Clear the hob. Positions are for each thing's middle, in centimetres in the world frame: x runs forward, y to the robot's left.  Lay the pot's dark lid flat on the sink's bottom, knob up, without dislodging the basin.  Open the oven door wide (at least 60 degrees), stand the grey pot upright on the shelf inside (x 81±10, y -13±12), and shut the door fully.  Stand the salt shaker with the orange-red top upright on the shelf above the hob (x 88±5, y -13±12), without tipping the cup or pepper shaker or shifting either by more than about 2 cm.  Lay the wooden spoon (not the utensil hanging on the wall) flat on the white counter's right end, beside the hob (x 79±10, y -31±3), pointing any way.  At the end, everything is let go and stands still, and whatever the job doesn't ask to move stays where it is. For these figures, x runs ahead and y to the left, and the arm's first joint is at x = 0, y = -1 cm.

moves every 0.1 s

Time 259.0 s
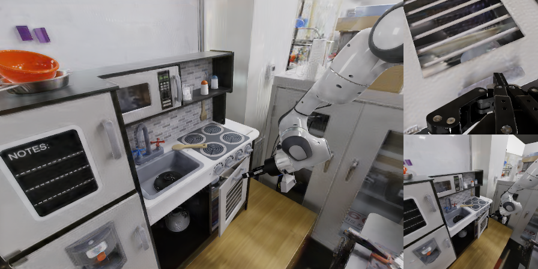C529 R542650421426561530440462429000e610510354

R488505512503502496500
R489506511503502496500
R489507510502501497500
R490507510502501497500
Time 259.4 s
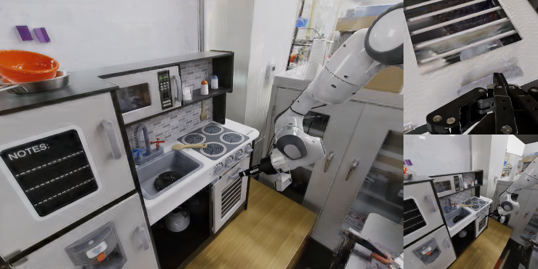C529 R539650422427561531440464429000e608511354

R491507510502502497500
R491507510502502497500
R493506508502502496500
R495506506501501496500
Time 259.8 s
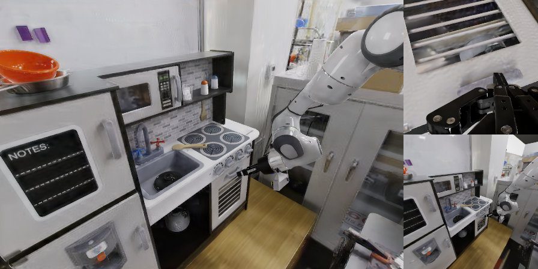C529 R537651424427561532439465429000e607512355

R496505506501501497500
R497504506
R497504506
R497504506
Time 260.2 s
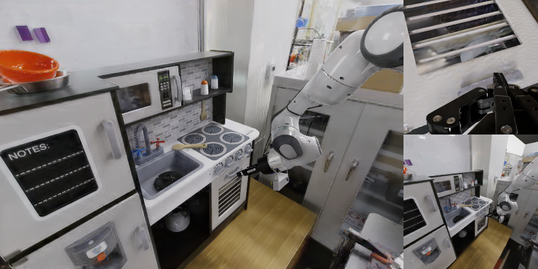C529 R537651424428562532439465429000e607512355

R496504506
R496502506
R496501506
R496500506
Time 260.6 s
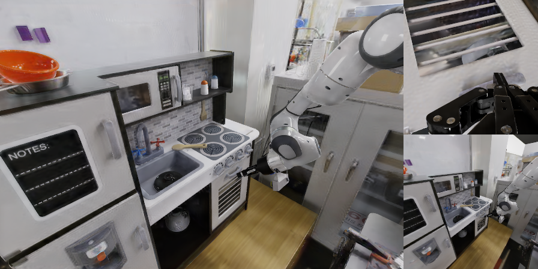C529 R537652424429563532438466429000e606513355

R496500506
R496499505
R496499505
R496499505
R505492496
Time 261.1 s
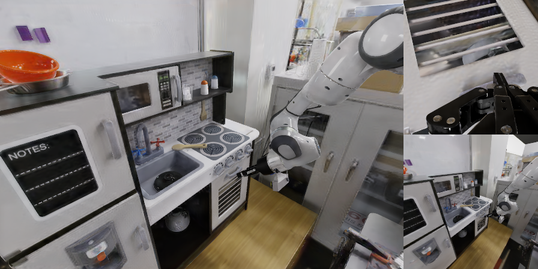C529 R537652424429563532438466429000e606512355

R515485487
R518482484
R519462477503497500540
R518442471505493500540
